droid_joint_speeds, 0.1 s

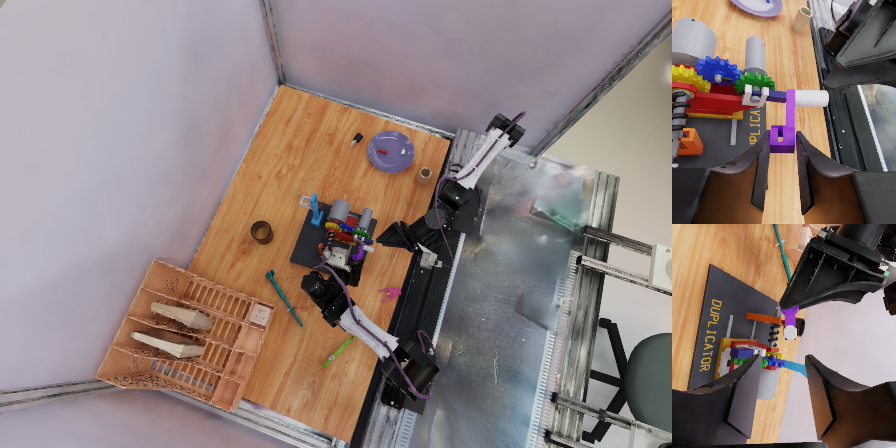R joints 71 53 32 -6 15 -71, 179 -37 183, 53 73 -44, 41 23 88, 47. L joints -23 90 53 -7 70 22, 244 33 154, -15 -96 -24, -93 5 36, 22. Camera 214 303 1349, 10 -28 -95, -94 -34 0

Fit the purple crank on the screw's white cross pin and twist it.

[-0.01, 0.00, 0.01, -0.02, -0.04, 0.01, 0.44, -0.06, 0.02, 0.04, -0.04, 0.06, 0.01, 1.00]
